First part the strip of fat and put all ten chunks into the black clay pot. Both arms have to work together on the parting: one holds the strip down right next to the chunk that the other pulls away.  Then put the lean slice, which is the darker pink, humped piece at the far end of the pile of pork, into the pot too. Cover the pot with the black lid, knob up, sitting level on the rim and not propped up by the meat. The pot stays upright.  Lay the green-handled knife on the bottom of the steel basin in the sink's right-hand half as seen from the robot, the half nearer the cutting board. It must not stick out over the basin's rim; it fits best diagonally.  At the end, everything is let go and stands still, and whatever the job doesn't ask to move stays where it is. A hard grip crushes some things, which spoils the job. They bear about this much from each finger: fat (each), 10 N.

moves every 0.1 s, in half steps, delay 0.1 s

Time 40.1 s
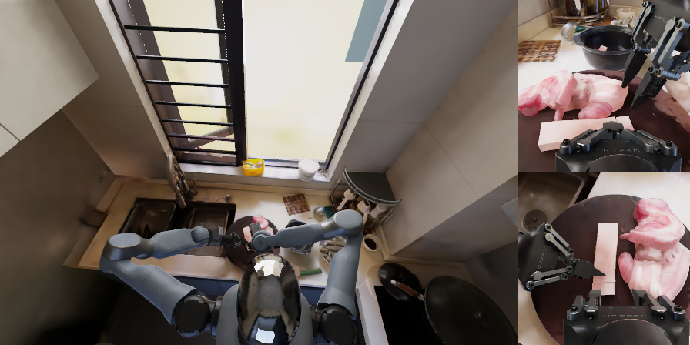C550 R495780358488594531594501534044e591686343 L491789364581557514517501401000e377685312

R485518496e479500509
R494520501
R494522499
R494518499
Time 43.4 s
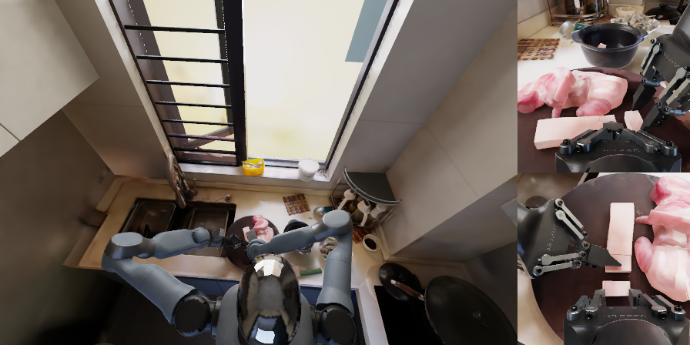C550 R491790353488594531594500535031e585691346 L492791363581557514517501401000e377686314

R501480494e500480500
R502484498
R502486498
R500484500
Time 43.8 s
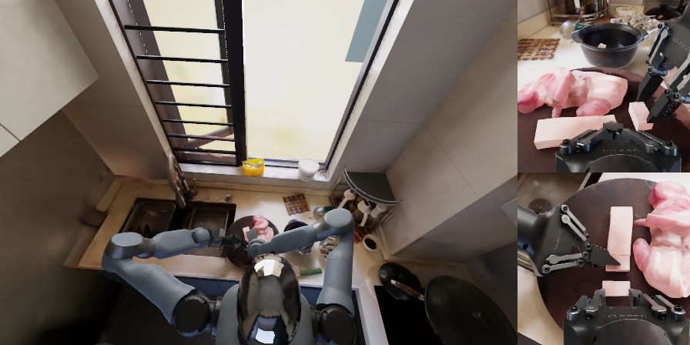C550 R491786352488594531594501535031e585688346 L492791363581557514517501401000e377686314

R500486500
R502488498
R502488500
R502490498
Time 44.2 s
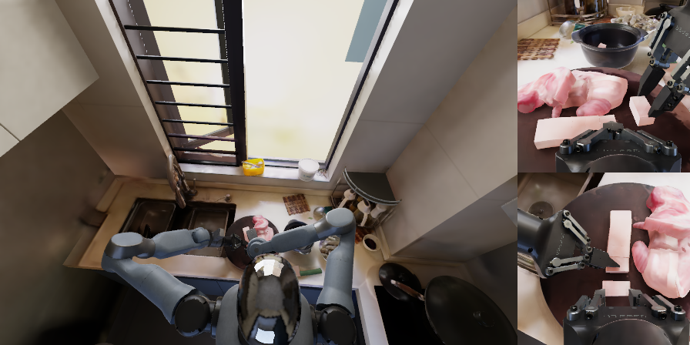C550 R491784352488594531594501535031e586687345 L492791363581557514517501401000e377686314

R502490500
R502494498
hold
hold
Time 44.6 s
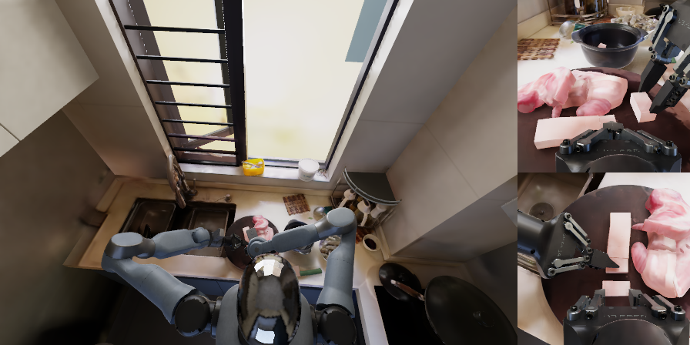C550 R491782352488594531594501535032e586686345 L491791363581557514517501401000e377686313

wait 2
R518484502500506498500 L498486502500502500500
R535466506498510498500 L498472504500506500500
R550470514498512500500 L499474510
R561486519500510498500 L502484516
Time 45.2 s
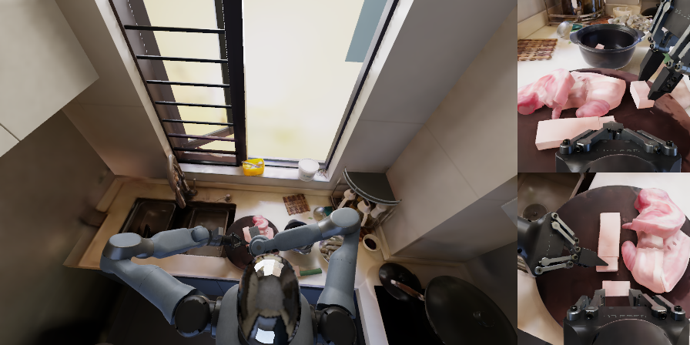C550 R496778353490595530595500530032e590684343 L491789363581557512515500401000e377685313

R567498518498510496500 L498494514
R569502520498510496500 L500494514502502498500
R569502522498510498500e551480468 L500494514
R567502520498510498500e549478468 L500494516502502500500
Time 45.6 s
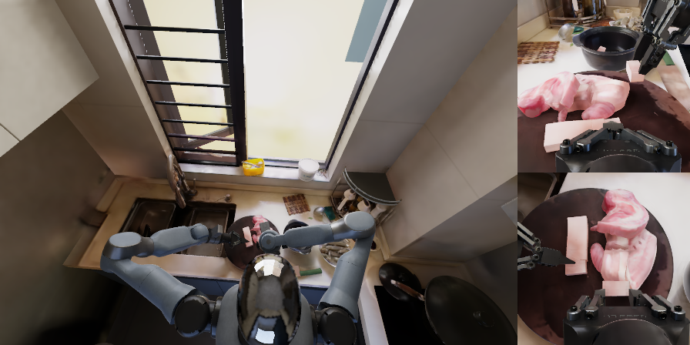C550 R509777357494595530597499523032e601681338 L490788365581557512514501401000e377685313

R569500522498510498500 L502496514
R567502520498510498500 L502494514500504500500
R567502520498512496500 L499496512
R567502520498512496500 L500500514
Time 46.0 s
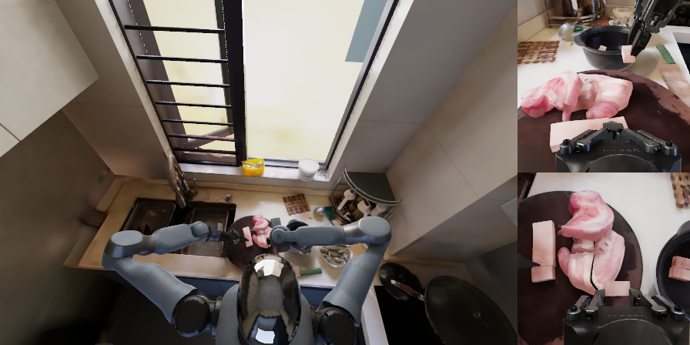C550 R523777361497596529599498516032e611678331 L489788367581557510513500401000e378685315

R569502522498510498500 L503502508
R569502524498510498500 L504502503
R569500524498512496500 L504500503
R567500524498512496500 L504496503
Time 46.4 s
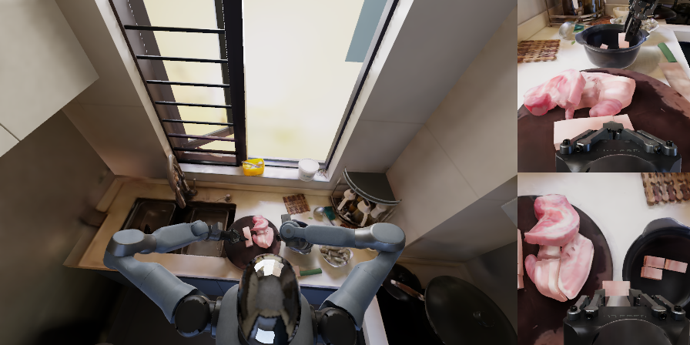C550 R536777366501596527600497509032e619678323 L489790368581557510512500401000e379685316

R569502524498512498500 L504494503
R569502524498512498500 L504494502
R569502524498512498500 L504494502
R567502524498510498500 L504496502
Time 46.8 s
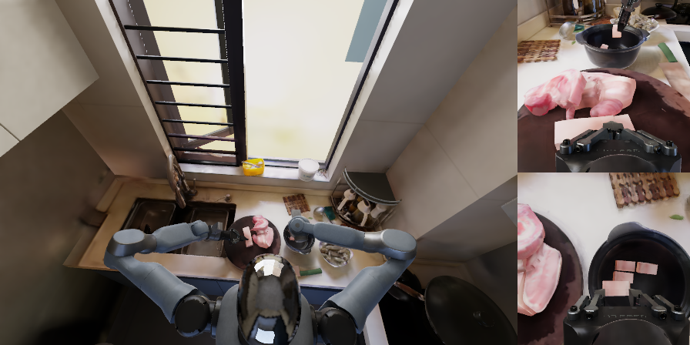C550 R550777370504597525600495501032e625677317 L489789369581557510512501401000e379685316

R567514524498512496500 L502498502
R565524524498514496500 L502498500
R549544518498508498500
R538560516
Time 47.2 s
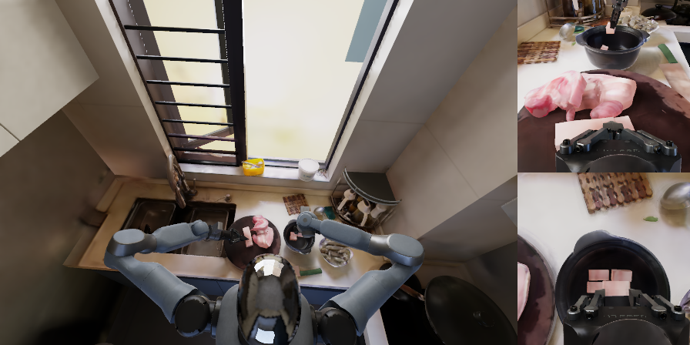C550 R562780375508597523600494494032e628678312 L489789369582557510512501401000e379685316

R521568506
R513566505
R504542502500502500513
R502520500500502500513
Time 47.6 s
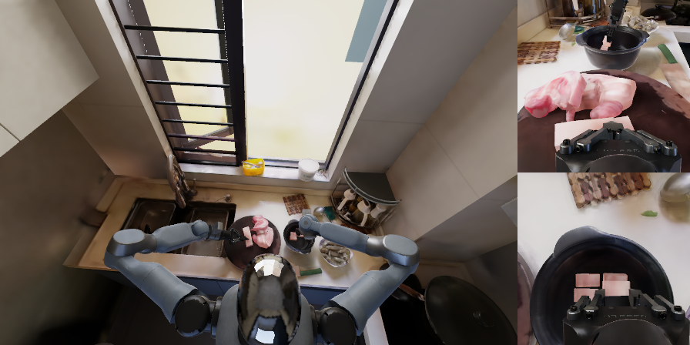C550 R566792377508597523600493493033e629683313 L489789369582557510512501401000e379685316

R500484500500500500509
R498464498
R496458498
R498476498
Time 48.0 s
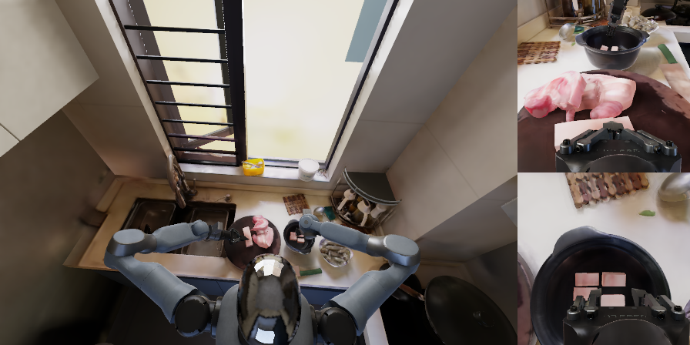C550 R566788377508597523599493492043e629682313 L490789369582557510512501401000e379685316

R500482496
R500480496
R498478498
R500484498
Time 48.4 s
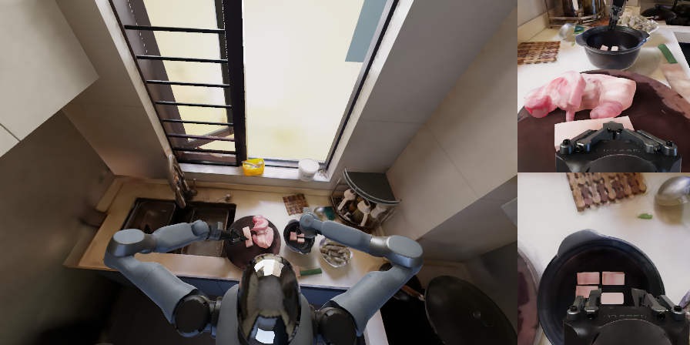C550 R565784376508597523599493492043e629680311 L490789369582557510512501401000e379685316

R500488498
R500488498
R498488500
R500490500
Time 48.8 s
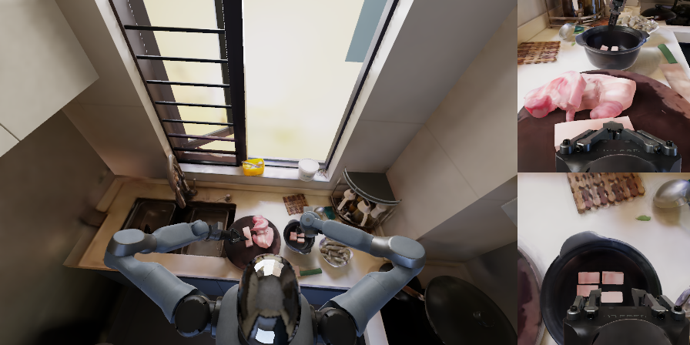C550 R565781376508597523599493492043e630679311 L490789369582557510512501401000e379685316

R500490498
R500494498
hold
hold
